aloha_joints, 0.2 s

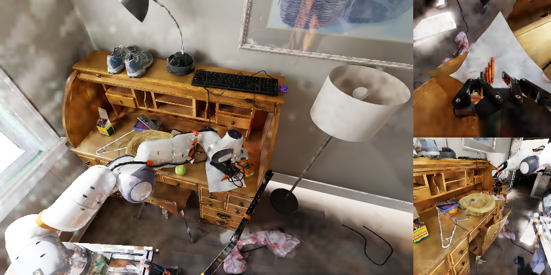R joints -39 67 -21 -55 23 117 -23, 501 -593 36, -1 2 -100, 59 81 1, 55. Camera -104 -503 1028, 66 3 -75, 5 -100 0
[-0.677, 1.163, -0.361, -0.965, 0.406, 2.047, -0.398, 0.65]

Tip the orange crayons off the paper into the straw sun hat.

[-0.697, 1.227, -0.345, -0.906, 0.414, 2.086, -0.427, 0.66]
